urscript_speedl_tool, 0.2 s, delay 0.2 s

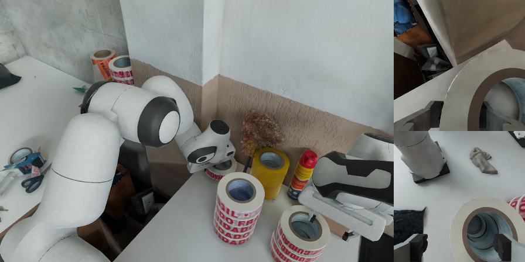R 363 654 350, -17 96 -23, -80 0 60, 77. L 55 834 718, -9 98 20, 91 0 42, 35. Camera 873, 0 66 75, 100 0 0

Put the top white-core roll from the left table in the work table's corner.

speedl(in_tool([0.000, 0.000, 0.000, 0.00, 0.00, 0.00]), a=5) # right
rq_move(0) # right
speedl(in_tool([-0.004, 0.004, 0.053, 0.02, 0.00, 0.00]), a=5) # left
rq_move(14) # left
